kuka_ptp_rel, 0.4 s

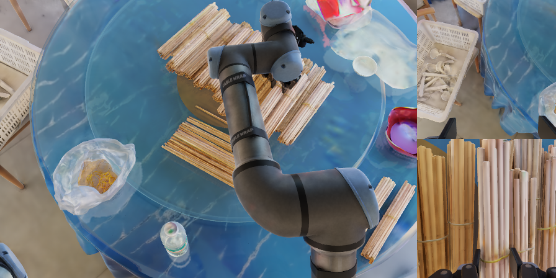R joints -72 -137 -55 -84 81 43, 787 -322 91, -3 -18 -98, -42 -89 18, 36. L joints -44 -52 -111 -85 70 42, 374 455 405, 49 3 -87, 0 -100 -3, 88. Camera 61 -241 1223, 41 8 -91, 19 -98 0

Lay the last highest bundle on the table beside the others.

R: PTP_REL {A1 -0.08, A2 0.06, A3 0.15, A4 -0.04, A5 0.48, A6 -0.13}
R: GRIP(0.0)
L: GRIP(87.6)
